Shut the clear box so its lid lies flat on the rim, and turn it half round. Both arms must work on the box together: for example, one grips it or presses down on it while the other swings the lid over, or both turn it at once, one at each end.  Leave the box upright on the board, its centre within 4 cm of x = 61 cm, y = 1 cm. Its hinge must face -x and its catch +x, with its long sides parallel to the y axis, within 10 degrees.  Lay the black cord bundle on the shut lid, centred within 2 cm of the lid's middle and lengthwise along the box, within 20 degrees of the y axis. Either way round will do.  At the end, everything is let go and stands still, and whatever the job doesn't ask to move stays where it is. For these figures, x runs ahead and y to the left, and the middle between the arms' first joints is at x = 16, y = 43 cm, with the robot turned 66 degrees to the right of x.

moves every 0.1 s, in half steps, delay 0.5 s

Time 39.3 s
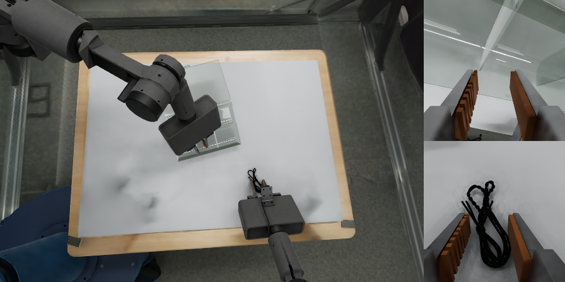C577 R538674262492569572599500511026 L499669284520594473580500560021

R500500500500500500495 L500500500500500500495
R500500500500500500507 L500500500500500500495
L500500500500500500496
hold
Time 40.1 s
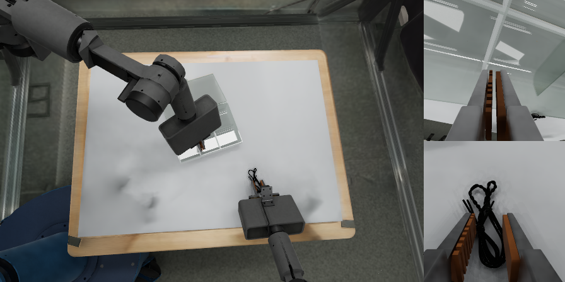C577 R538674262492569572599500511019 L499669284520594473580500560001

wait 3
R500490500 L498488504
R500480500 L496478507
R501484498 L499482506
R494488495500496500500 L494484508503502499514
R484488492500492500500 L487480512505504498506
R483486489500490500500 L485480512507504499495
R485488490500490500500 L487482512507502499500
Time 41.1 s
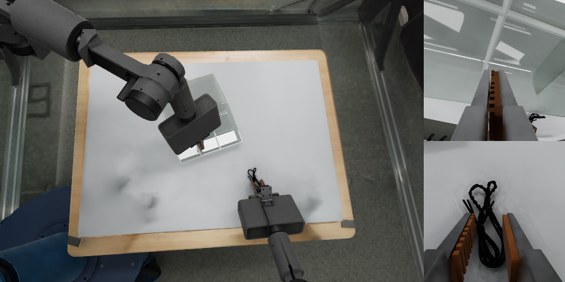C577 R538673262492569572599500511019 L498667285520594473580500560000

R482494491500490500500 L484488510508504497506
R477498488500488500500 L479496510510506498506
R476500485500486500500 L479498510512506499500
R476500485500486500500 L480496512513508497500
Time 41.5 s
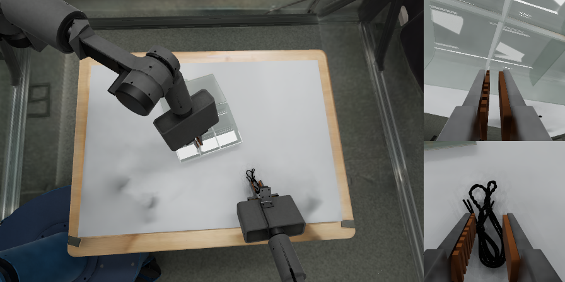C577 R535670260488569571599500516019 L496663286520595476582498558004

R475500487498486499500 L478498511511508497500
R482500491498490499500 L485498508507504499500
R482500491500490500500 L485498508509504500508
R477502488500488500500 L480500508511506497508
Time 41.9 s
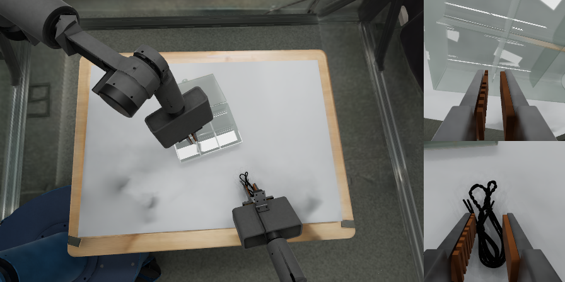C577 R531669258482569570597500526019 L492662288520596482584492554008

R475502487499488502500 L481498511512508495500
R475500487500486500500 L478498511513508497500
R475500487500486500500 L478500511513506497500
R483500489500490500500 L485500508508504497500
